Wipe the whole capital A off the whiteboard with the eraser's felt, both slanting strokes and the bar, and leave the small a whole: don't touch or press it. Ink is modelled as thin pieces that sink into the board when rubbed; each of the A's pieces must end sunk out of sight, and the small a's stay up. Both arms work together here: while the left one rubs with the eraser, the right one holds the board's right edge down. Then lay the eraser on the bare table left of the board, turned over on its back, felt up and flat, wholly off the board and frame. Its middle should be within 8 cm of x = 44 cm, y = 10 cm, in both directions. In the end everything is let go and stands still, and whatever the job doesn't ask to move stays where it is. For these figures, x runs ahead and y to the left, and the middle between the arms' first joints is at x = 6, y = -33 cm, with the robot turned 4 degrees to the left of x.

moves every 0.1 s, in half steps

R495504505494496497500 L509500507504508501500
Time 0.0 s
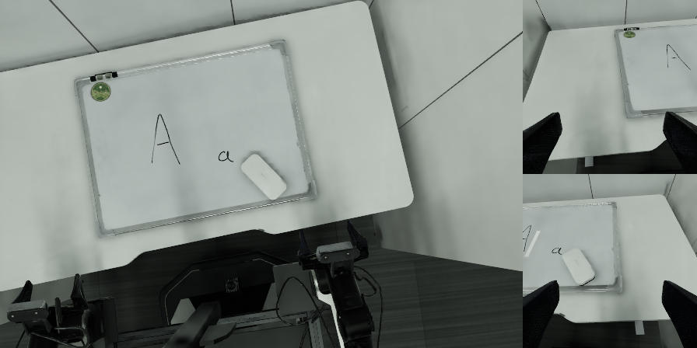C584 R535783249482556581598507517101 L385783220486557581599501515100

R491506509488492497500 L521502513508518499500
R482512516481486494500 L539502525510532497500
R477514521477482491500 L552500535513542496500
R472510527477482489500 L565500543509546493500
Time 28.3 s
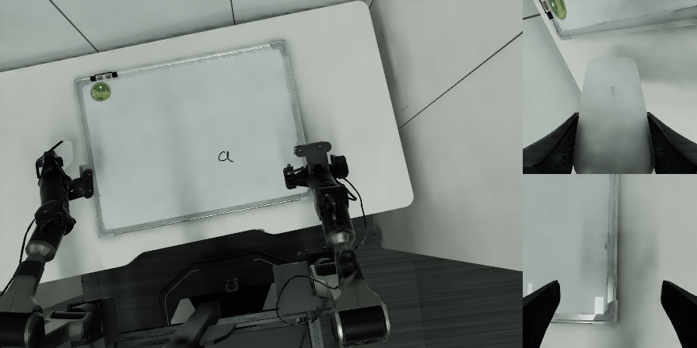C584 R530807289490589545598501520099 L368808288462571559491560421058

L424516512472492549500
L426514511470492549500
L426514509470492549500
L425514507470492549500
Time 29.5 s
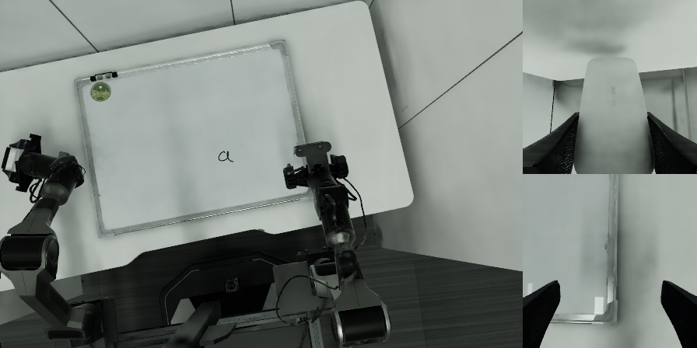C584 R530807289490589545598501520099 L338817292416550520479504402058

L480528495489496511500
L492528497494496501500
L509526493492496485500
L523528491490498470500
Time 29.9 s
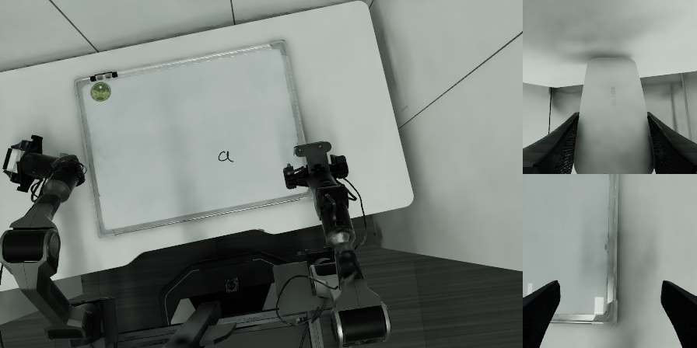C584 R530807289490589545598501520099 L337821292416551519479502402058

L532534490487498458500
L540546489486500452500
L544556489486500450507
L544562487486502448500
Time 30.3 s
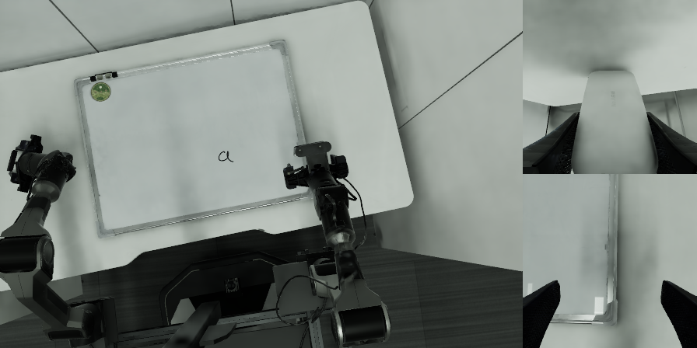C584 R530807289490589545598501520099 L341823291429569514482502402059

L536556488487502460500
L532556490488502464500
L526552489488500466500
L519548490488500468500
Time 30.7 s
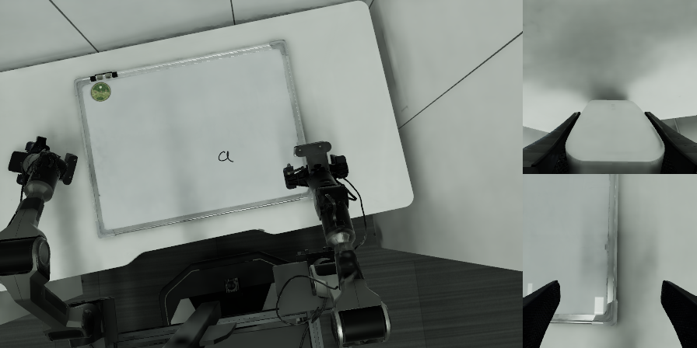C584 R530807289490589545598501520099 L345829290444582512482502402059

L515542492489500474500
L513540492491500479500
L513542490489500478500
L513542490489500476500
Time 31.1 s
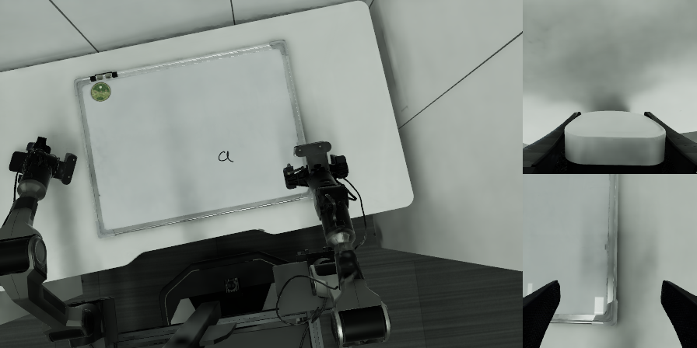C584 R530807289490589545598501520099 L347831290454588510482502402059

L511542489489500474500
L511540491489500476500
L509536491490500483500
L507530491491500491500
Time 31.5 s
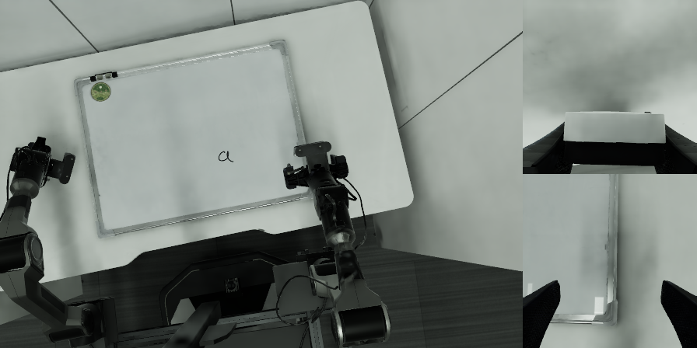C584 R530807289490589545598501520099 L348834290463592508482501402059

L505526491493500495500
L505522491494500497500
L505522491494500497500
L505522491494500497500
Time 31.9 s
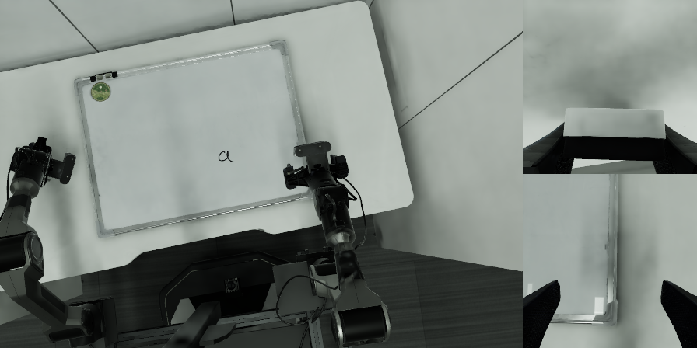C584 R530807289490589545598501520099 L348835290463593508482501402059

L503518490494500497500
L503514492
L503510492
L501506494
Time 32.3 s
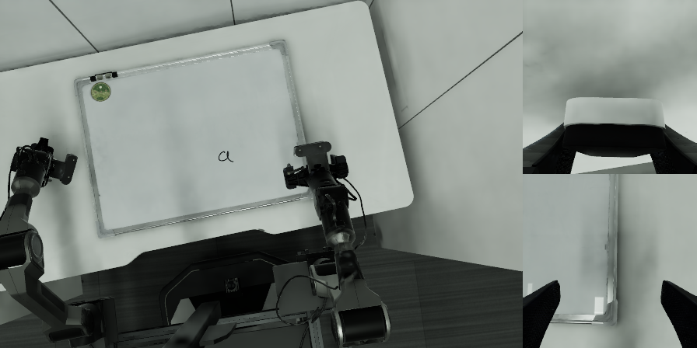C584 R530807289490589545598501520099 L348837289464593507481500402059

L501502496
hold
hold
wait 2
L498496498500498500540
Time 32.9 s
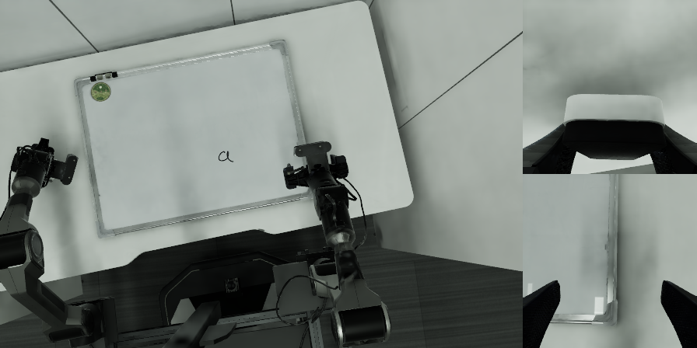C584 R530807289490589545598501520099 L349838289465593506482500402065

L498494500500498500540
L498478502500500500529
L497464506500500502510
L497440508
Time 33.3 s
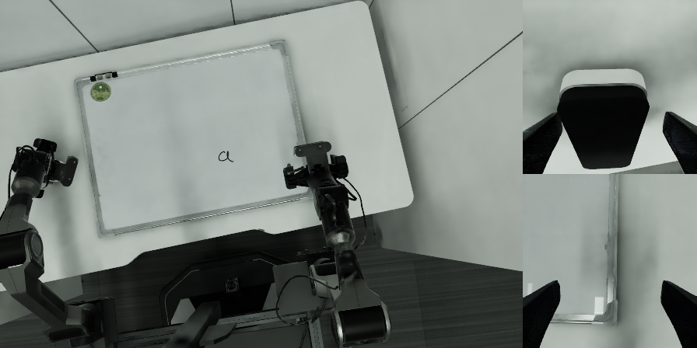C584 R530807289490589545598501520099 L349837287466594503482497402100

L496416514506500501500
L497396512505498493500
L499388508504494484500
L500382498501490476500
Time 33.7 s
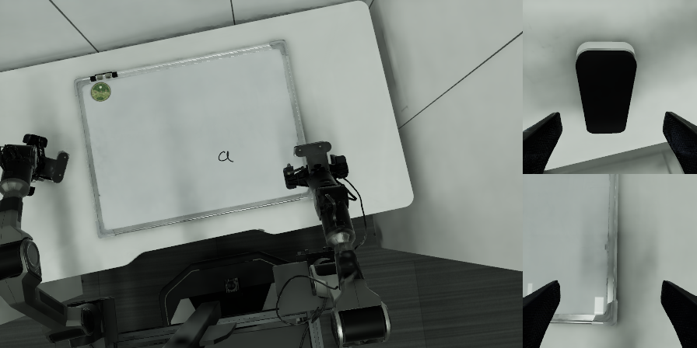C584 R530807289490589545598501520099 L349824288471596502485497401100

L503376488500488472500
L503408490501492480500
L502442496503498490500
L500470502
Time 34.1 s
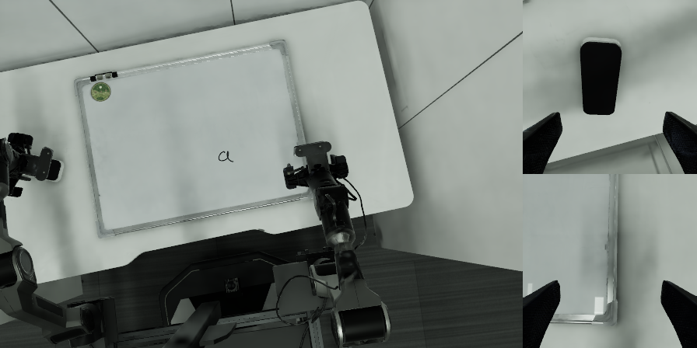C584 R530807289490589545598501520099 L349814285482598499490497401100

L499480506
L499478506
L497478508
L497482506
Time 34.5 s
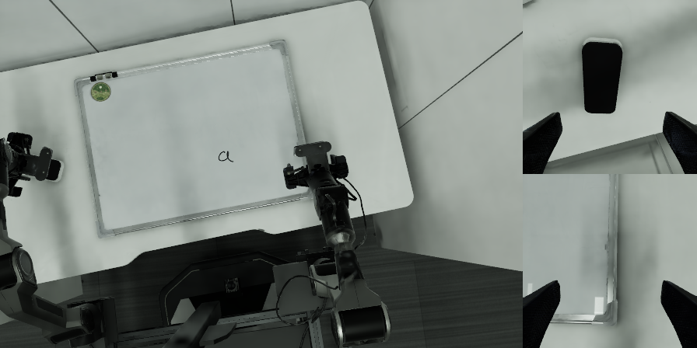C584 R530807289490589545598501520099 L349812286482598500489498401100

L497488506
L500492502
L500496502
hold
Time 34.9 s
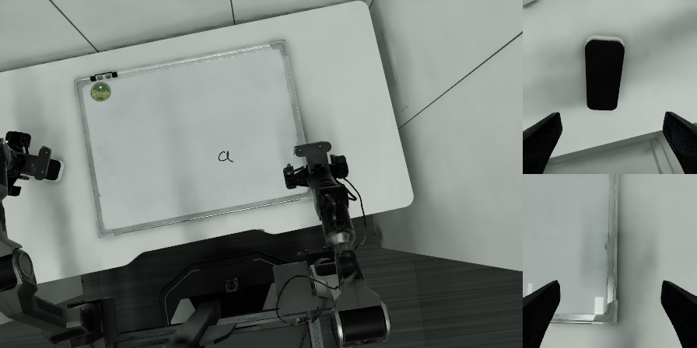C584 R530807289490589545598501520099 L349811286481598501489499401100

hold
hold
hold
hold
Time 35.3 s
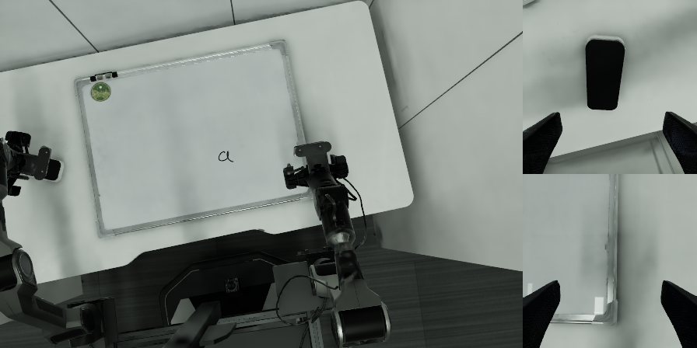C584 R530807289490589545598501520099 L349811286481598501489499401100

hold
hold
hold
hold
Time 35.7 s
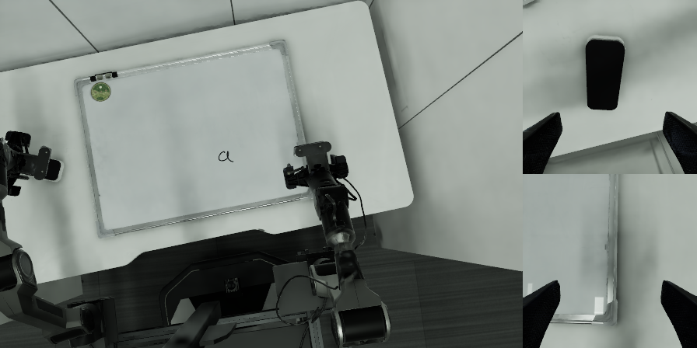C584 R530807289490589545598501520099 L349811286481598501489499401100

hold
hold
hold
hold
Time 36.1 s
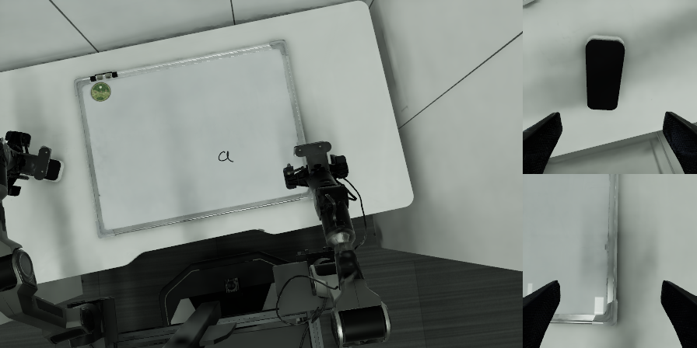C584 R530807289490589545598501520099 L349811286481598501489499401100

done
